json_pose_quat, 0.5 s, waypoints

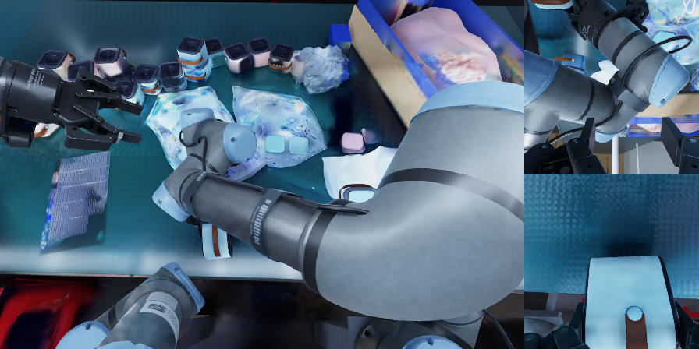R 267 127 68, -65 -9 -76, 14 -99 0, 71. L 375 228 391, 16 -74 -66, 98 22 -1, 59. Camera 94 -6 768, 45 2 -89, 4 -100 -1
{"right": {"position": [0.267, 0.127, 0.068], "rotation": [0.024, 0.935, 0.063, -0.348], "gripper": 0.071}, "left": {"position": [0.375, 0.228, 0.391], "rotation": [0.319, 0.568, 0.711, -0.263], "gripper": 0.059}}

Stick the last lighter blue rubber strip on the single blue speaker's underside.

{"right": {"position": [0.266, 0.126, 0.062], "rotation": [0.026, 0.935, 0.063, -0.349], "gripper": 0.054}, "left": {"gripper": 0.060}}
